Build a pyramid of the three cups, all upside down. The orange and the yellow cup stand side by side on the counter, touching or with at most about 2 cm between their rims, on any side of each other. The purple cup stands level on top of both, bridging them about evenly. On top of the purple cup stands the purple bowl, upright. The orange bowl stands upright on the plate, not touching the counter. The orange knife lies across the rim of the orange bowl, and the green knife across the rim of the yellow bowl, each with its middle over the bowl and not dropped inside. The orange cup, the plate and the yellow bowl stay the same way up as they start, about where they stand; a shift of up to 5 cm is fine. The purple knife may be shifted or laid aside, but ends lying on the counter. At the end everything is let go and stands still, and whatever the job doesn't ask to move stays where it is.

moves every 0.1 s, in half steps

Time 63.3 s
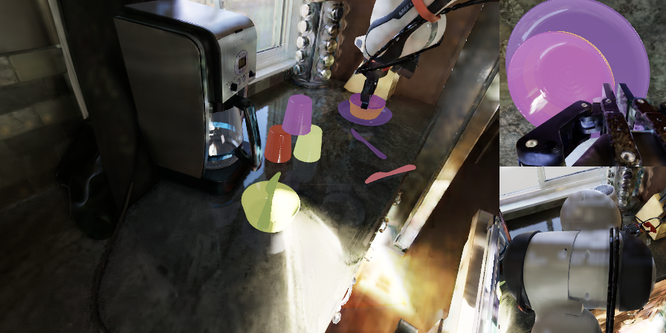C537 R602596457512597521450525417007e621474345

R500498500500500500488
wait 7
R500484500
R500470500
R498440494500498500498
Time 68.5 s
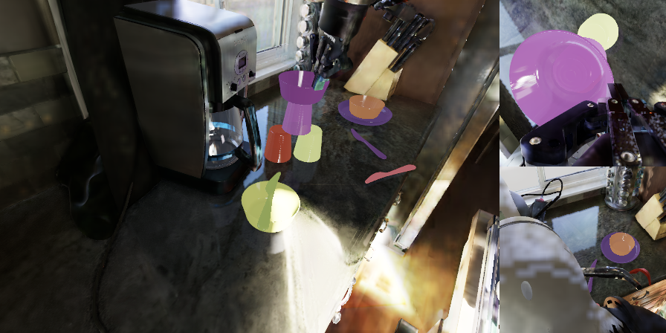C537 R541556390492597523532525409008e640461307

R500498500500500500520
R500498500500500500512
hold
hold
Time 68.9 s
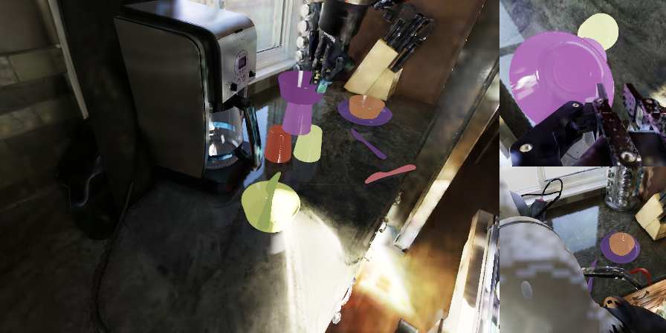C537 R541555390491597524532525409024e641461307

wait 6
R502486496
R504472492
R526456486498500498500
R548446478496500498500
R594464475492498496500
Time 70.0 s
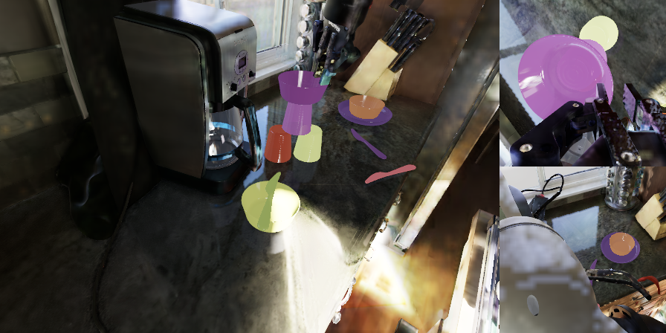C537 R543550390492597524531525408024e644462305

R630484473488496496500
R662518473486494496500
R680544468482492496500
R682568466482492496500
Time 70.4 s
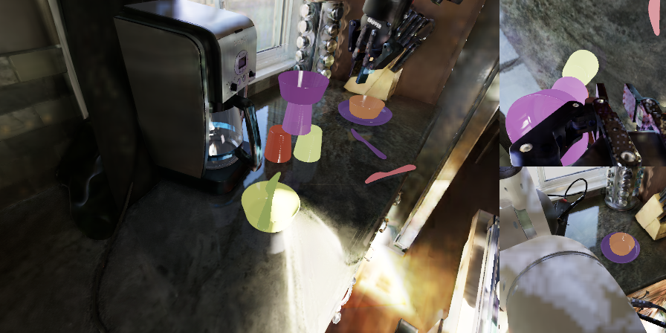C537 R565551389495598518531518407024e655463299

R678584464482490496500
R660604465482490496500
R646620467482490496500
R620640473484490496505
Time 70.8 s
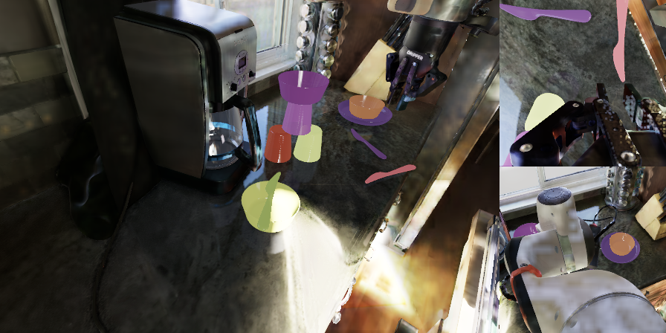C537 R588566386498600507533508406025e663466294

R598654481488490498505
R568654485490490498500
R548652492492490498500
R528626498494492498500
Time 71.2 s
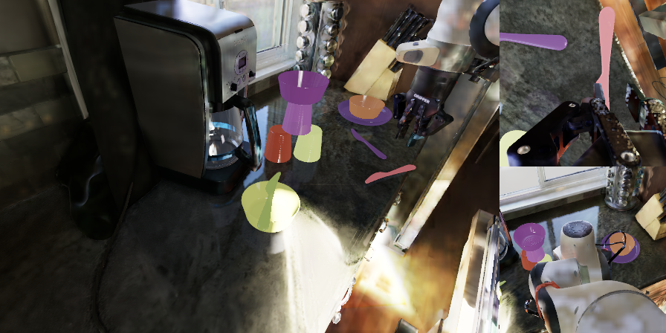C537 R598588383498600502535503407029e661465298

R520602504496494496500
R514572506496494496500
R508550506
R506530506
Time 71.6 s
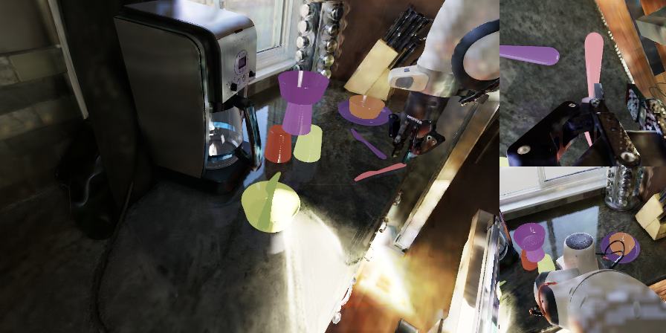C537 R600598383500600500536500407029e654463305

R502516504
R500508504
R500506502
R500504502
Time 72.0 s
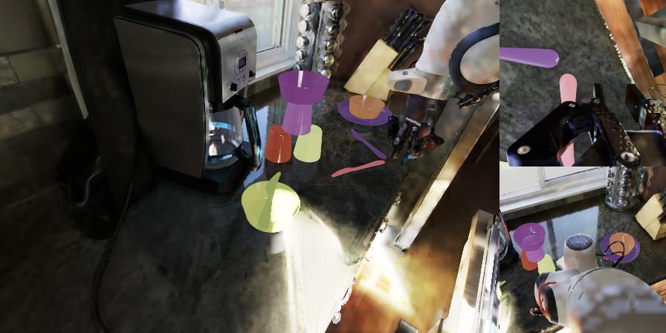C537 R600599384501600500537500407029e653462306

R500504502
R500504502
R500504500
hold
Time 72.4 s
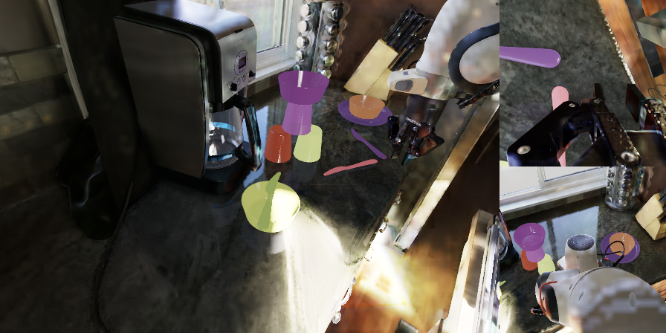C537 R600600384500600500538500408029e653462307

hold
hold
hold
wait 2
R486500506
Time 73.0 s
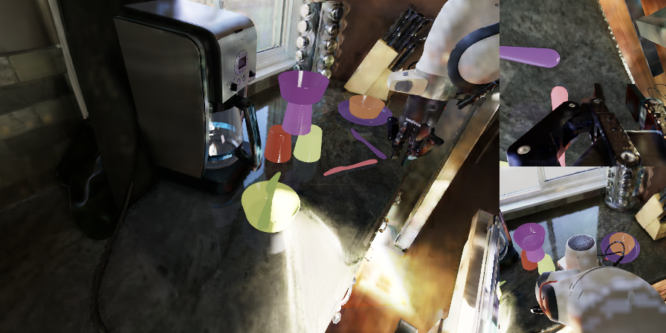C537 R600600384500600500538500408029e652462307

R474500510
R442504525500502500500
R414508535
R400520543500504498500
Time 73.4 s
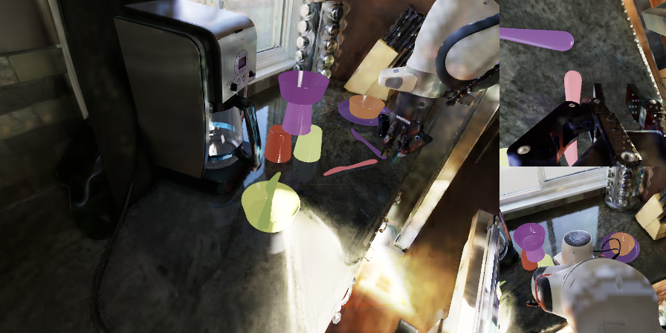C537 R593599386497600500537501407029e648462311

R396532547500504494500
R424546537500504494500
R450556526500504492500
R476552516500502494500
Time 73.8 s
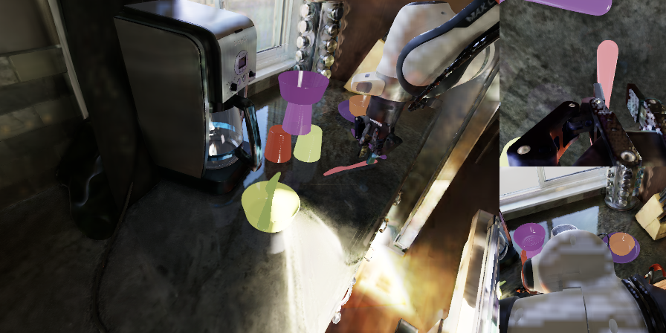C537 R582605391498600500536501407029e635463319

R488544508
R492524504
R492510502
R492502500
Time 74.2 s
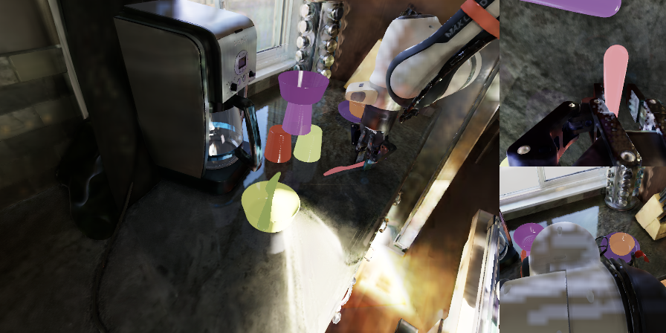C537 R582610392500600500536500407029e630464323

R490498500
R492498498
R492498498
R494498496
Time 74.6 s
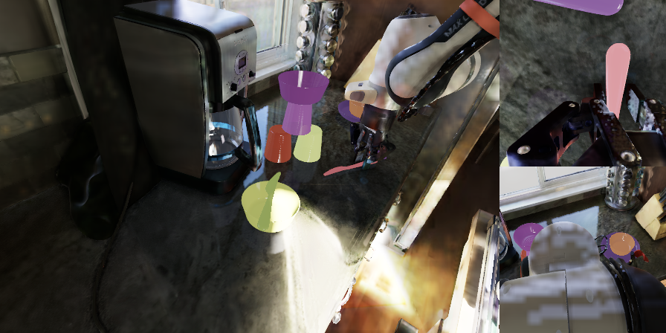C537 R581609392499600500536501407029e630464323

R496500496
hold
hold
hold
hold
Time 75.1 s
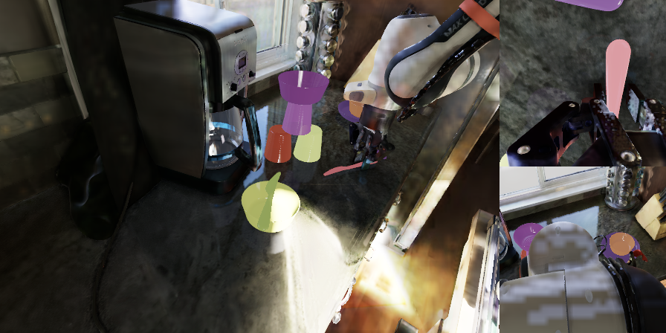C537 R581609392499600500537501407029e630464323

R500500500500502500470
R500500500500502500470
R500500500500502500473
R500500500500502498483
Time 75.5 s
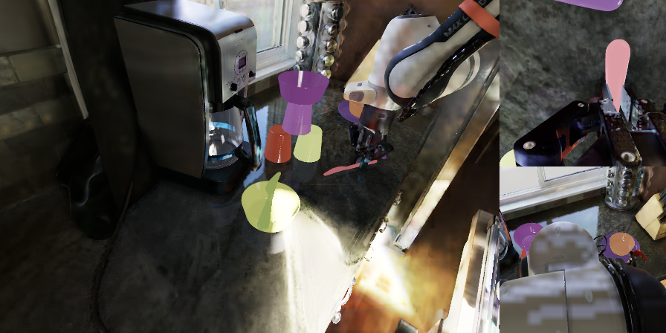C537 R581609392499600500536501407017e630464323

R500500500500502498483
R500500500500502498483
hold
hold
hold
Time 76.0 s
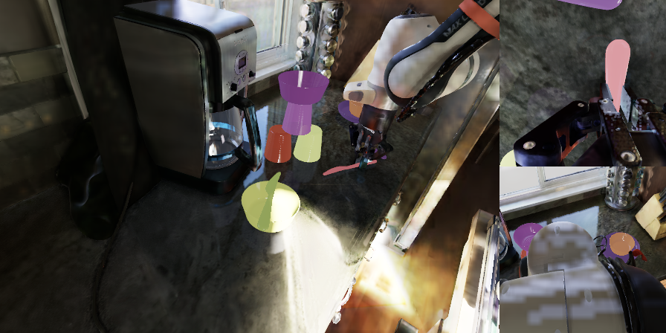C537 R580609392499600500535501407017e629464323

hold
R504484502
R506470504
R520454536500510500490
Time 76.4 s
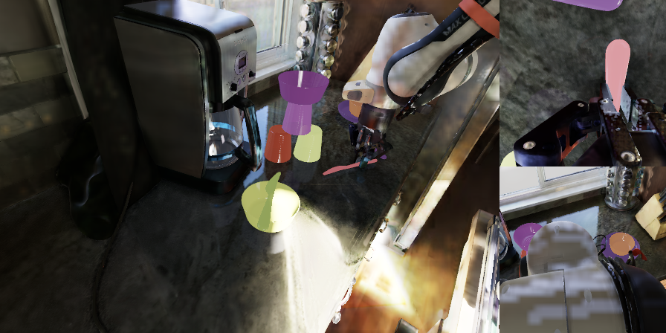C537 R580608393501600500535500406017e630464323

R535440566500522502490
R559432609502540504490
R575428639502554504490
R585434657500568502490
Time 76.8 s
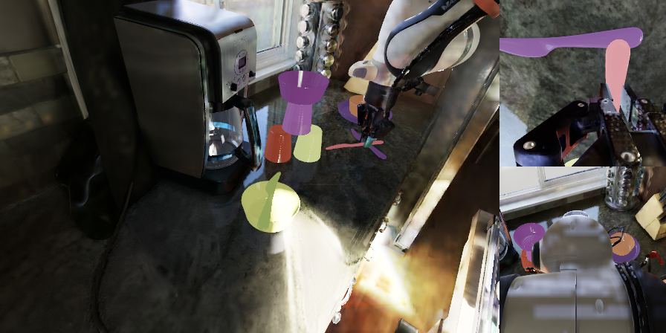C537 R588599408500600501515501401017e631464324

R584442665498578502490
R580456671498584502490
R576466675498586500490
R576476679498584498490
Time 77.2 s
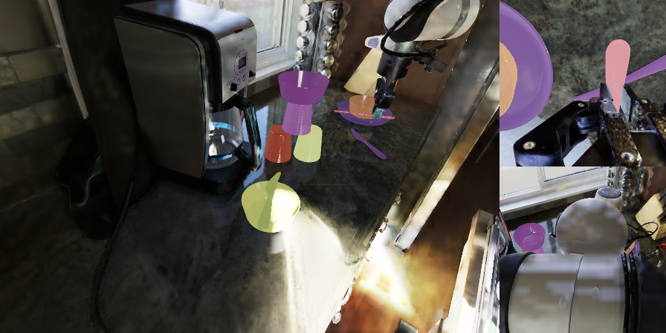C537 R601590432499600501472501404017e628467332

R576482683498580498490
R572496677498568498490
R570508669498558498490
R551530632498540498490
